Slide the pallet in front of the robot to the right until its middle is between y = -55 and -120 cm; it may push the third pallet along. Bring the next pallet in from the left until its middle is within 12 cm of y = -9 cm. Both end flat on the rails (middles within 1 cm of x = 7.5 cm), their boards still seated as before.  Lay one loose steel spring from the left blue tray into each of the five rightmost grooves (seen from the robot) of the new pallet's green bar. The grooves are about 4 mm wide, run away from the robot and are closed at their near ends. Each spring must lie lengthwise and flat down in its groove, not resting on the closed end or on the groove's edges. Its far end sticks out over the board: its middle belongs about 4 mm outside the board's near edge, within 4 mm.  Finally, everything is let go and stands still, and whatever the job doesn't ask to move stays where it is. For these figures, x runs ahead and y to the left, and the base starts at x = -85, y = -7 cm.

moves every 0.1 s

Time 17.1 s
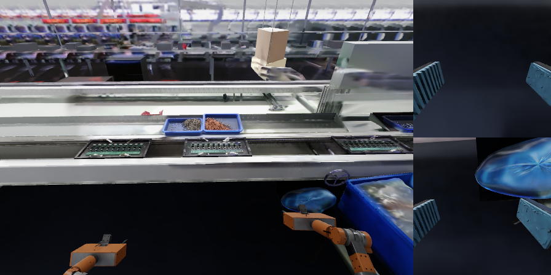C532 R599689391500566575600503498088e603654258 L404706370500567574600501500088e400657236 E500532

R497500497499500500460 L495496498499500500460 B500500499
R496502492498500500460 L491491497498500500460
R496502491498500500460 L489490497497500500460
R496503492497500499467 L489489497497500500460
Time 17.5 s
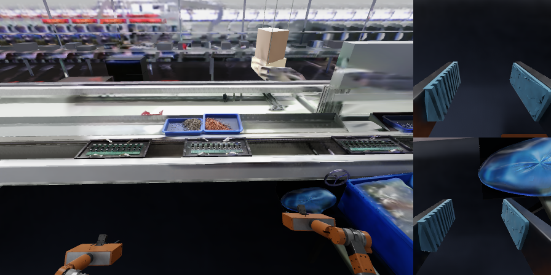C532 R596688389499568574600503498047e602655257 L400704368499571571600500501047e396656237 E500532

R495503492497500499479 L490488498498501501460
R496502494498500500492 L493492498498501500460
R497502493 L492492498498500500472
R496503492498500500500 L490490498498500500484
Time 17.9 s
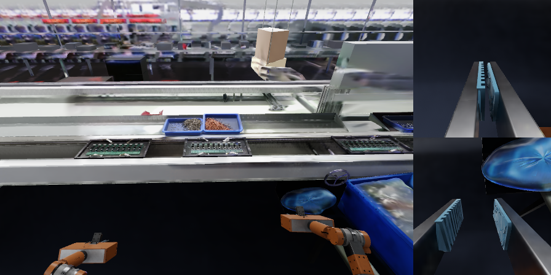C532 R594688386499570572600503498034e600655257 L397701366500574568600500501002e391655238 E500532

R496503491497500500500 L490489497498500500500
R496502492497500499500 L489489497497500501500
R495503492 L490489497497501500500
R496502494498500500500 L492491499
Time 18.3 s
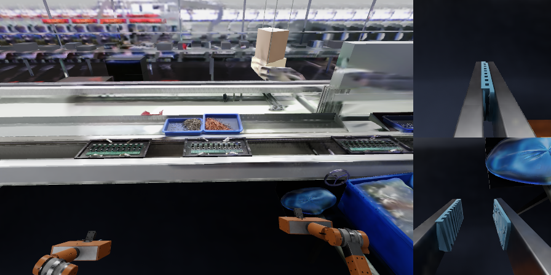C532 R591688383499572569600502498034e598655256 L392697365500577564600500500000e385654240 E500532

R489491484495500500500 L479482493494500501500
R481479474492500499500 L465471486489500500500
R477475472492499500500 L460465488490501500500
R476474473493499500500 L460465488490501501500
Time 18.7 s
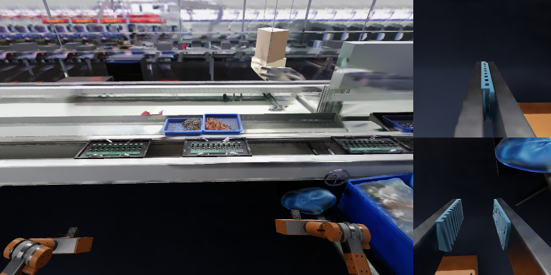C532 R583680371499580560600502499034e593655257 L378687358500586551600499501000e371648246 E500532

R477474472492500499500 L460465488490500501500
R477473473492500500500 L460466488489500501500
R477473474493499500500 L460466487489501501500
R476474474493499500500 L460465488490501500500
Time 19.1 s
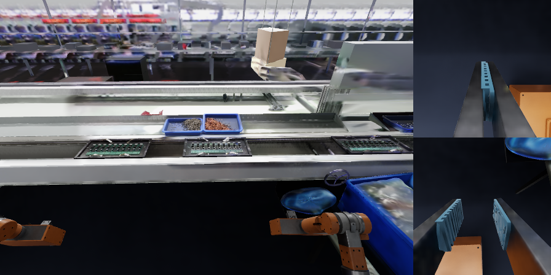C532 R573668358499587549600501499034e586653263 L361674351500594534600500501000e355637255 E500532

R476474473492499500500 L460466487489500500500
R477473474492499500500 L460466487489500501500
R477473474492500499500 L460466487490501501500
R476473474492500499500 L461466487490501500500
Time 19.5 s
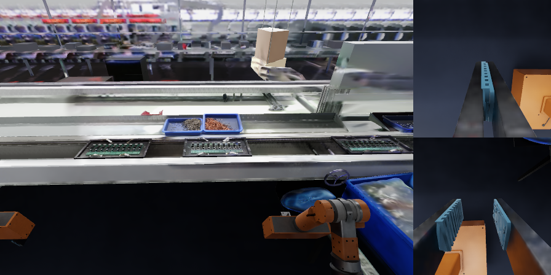C532 R562657345500593537600500499034e577649273 L344661344500599516600500501000e343623263 E500532

R475473475493499500500 L461466487489500500500
R476473475493499500500 L460466487489500500500
R482479480494499500500 L469473490492501500500
R486485487496500500500 L479480493494501500500
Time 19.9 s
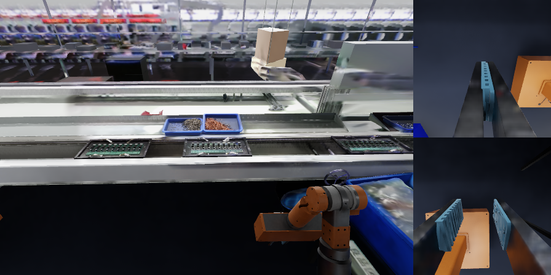C532 R553646335499596528600501500034e569644281 L328649339500600501600500502000e334610268 E500532

R493493494 L490490497
L498496501
L502499501
R501502500 L502499500
R501502500 L502498500
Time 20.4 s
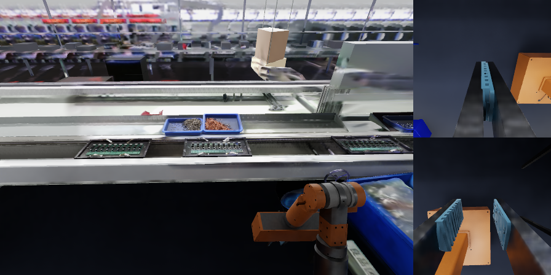C532 R552645334499596527600501500034e567643283 L327647338500600499600500502000e333608269 E500532

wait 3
B505500500
B510499500
B515499500
B518499500
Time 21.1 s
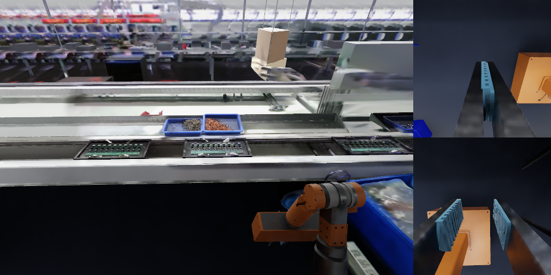C532 R551647334499596527600501500034e567645283 L326649338500600499600500502000e333610269 E500532

B519498500
B519498500
B519498500
B519498500
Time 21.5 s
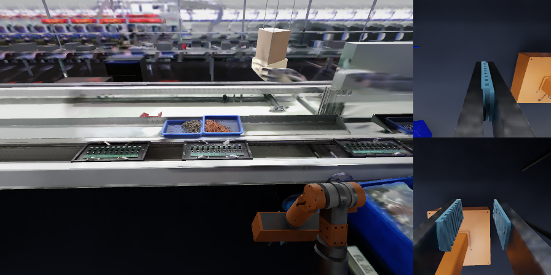C532 R549647335499596527600501500034e565645283 L324649338500600499600500502000e330610269 E500532

B519498501
B519498501
B518498501
B518498500
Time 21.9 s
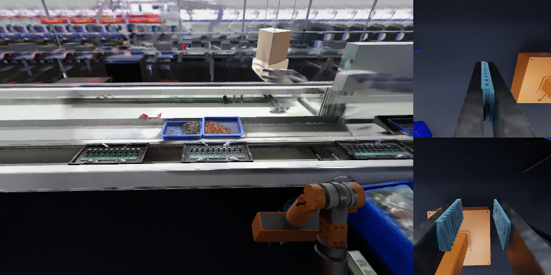C531 R548647335499596527600501500034e564645283 L323649338500600499600500502000e330610269 E500532

B518498500
B519498500
B519499500
B519499501
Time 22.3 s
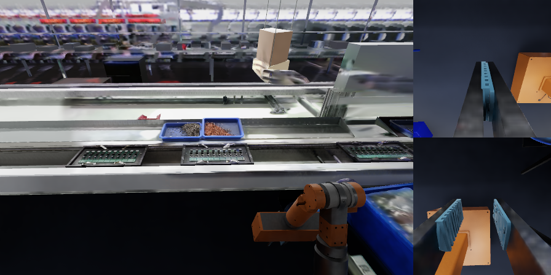C532 R549645334499596527600501501034e565643283 L324647336500600499600500503000e331608267 E500532

B519498501
B519498500
B519498500
B519498501
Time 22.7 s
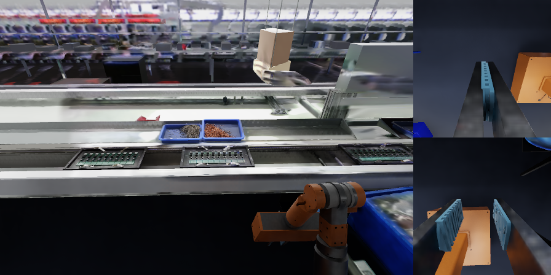C532 R548647334499596527600501500034e564645282 L323649338500600499600500501000e330610270 E500532

B519498501
B519498501
B519498501
B519498500
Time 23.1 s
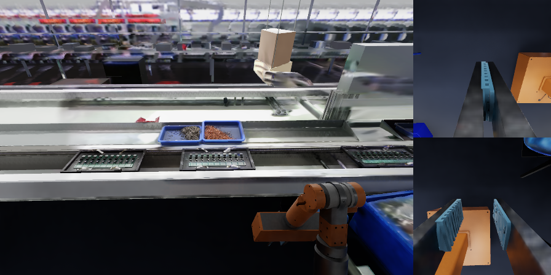C532 R551646335500596527600501499034e566644283 L326648341500600499600500501000e332609272 E500532

B518498500
B518498501
B518498501
B519499500
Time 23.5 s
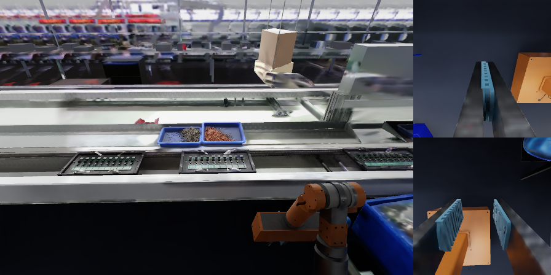C532 R549646337499596527600501501034e565644286 L324648339500600499600500503000e331609270 E500532

B519499500
B519499501
B519498501
B519498500
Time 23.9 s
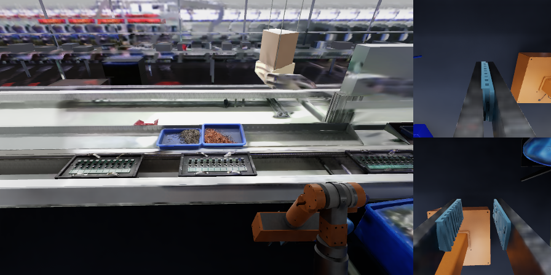C531 R549645334500596527600501499034e565643282 L324647339500600499600500501000e330608271 E500532

B519498500
B519498501
B519498501
B519498501
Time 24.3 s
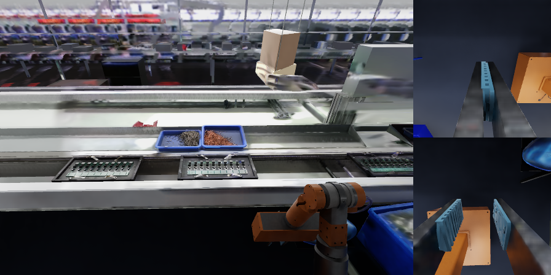C533 R553645334499596527600501501034e570643283 L328647336500600499600500503000e336608267 E500532

B519498501
B518498500
B518498500
B518498501
